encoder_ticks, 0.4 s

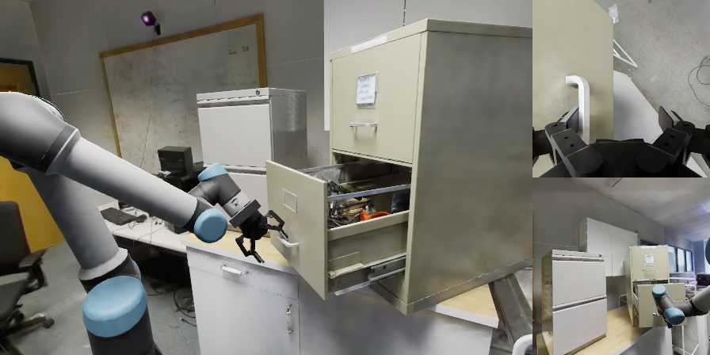R joints -207 -103 141 -158 -114 98, 378 -159 198, 21 -57 -80, -69 49 -53, 85. Camera -245 -558 594, 81 54 -23, 54 -84 -5
-312,877,3657,253,749,3159,85

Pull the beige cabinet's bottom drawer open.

-301,821,3691,280,744,3168,85
